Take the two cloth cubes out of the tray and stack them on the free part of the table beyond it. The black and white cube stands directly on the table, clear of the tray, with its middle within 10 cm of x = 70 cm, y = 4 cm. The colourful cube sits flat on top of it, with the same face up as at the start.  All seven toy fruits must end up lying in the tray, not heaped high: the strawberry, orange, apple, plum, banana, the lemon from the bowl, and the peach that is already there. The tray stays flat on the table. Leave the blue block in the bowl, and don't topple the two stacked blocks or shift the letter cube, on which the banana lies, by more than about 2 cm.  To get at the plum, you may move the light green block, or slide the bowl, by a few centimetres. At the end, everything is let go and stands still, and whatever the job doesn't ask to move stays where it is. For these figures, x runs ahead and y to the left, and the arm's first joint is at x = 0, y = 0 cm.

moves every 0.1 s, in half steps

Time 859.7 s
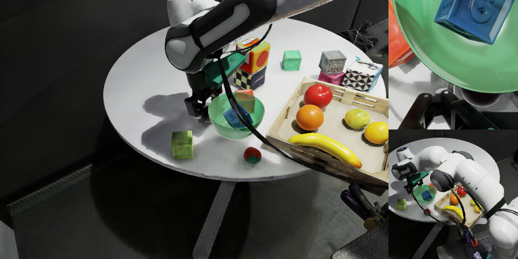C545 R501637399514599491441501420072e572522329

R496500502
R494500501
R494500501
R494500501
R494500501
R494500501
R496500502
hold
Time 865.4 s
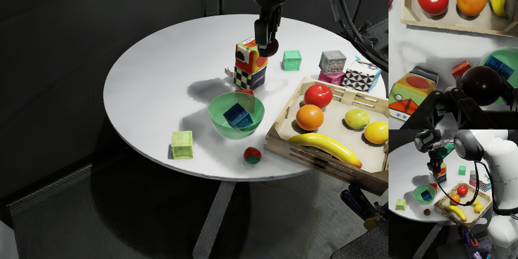C545 R545591402506600494454497411052e601471317

R742588373490482503490
R703566401497484510490
R679548423501484512490
R652568441503488512490
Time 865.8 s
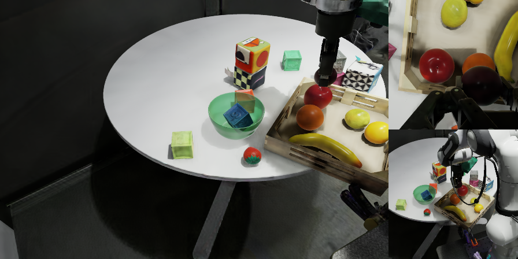C545 R578605390507599489460493409052e611465314

R629592453503490510490
R573614470503492508490
R523628488503494506490
R492620499505496507490
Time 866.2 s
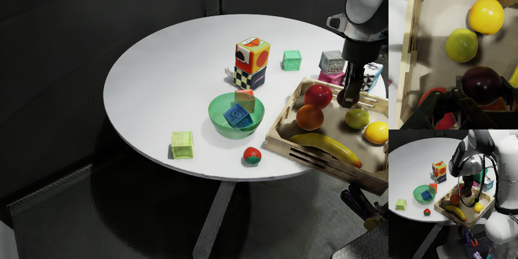C545 R591621386505599489461492408052e612467319

R482606502503496506490
R485580507503496506490
R491558511503496506490
R493538513505498507490
